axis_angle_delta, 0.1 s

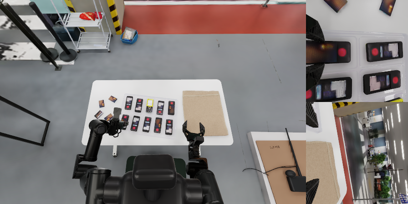R 436 -279 140, 99 -10 -12, -11 -99 -12, 95. L 435 259 40, 43 -7 -90, -14 -99 1, 43. Camera 66 -10 1243, 42 3 -91, 3 -100 -2

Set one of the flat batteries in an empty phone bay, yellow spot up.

left position: -0.2 -0.1 -1.0; rotation: -0.72 0.67 -0.20 0.2; gripper: 3.7
